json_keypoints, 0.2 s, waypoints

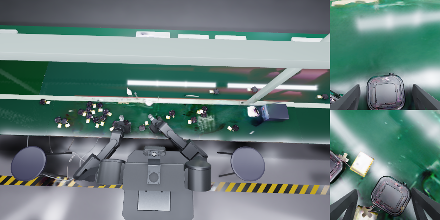R 345 45 20, 35 43 -83, 75 -66 -3, 68. L 346 257 16, 67 -9 -74, -13 -99 0, 66. Camera 30 -42 1261, 33 0 -95, 3 -100 1
{"right": {"points": [303.6, -6.6, 120.2, 311.9, 74.2, 21.5, 378.2, 16.2, 19.0]}, "left": {"points": [266.2, 268.0, 104.6, 340.6, 214.7, 16.0, 352.0, 299.8, 15.9]}}

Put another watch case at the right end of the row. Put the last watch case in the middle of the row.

{"right": {"points": [317.4, -45.9, 152.4, 324.9, 37.3, 55.1, 395.8, -18.9, 54.6]}, "left": {"points": [283.5, 236.6, 136.8, 350.4, 171.4, 49.5, 376.0, 255.7, 50.6]}}
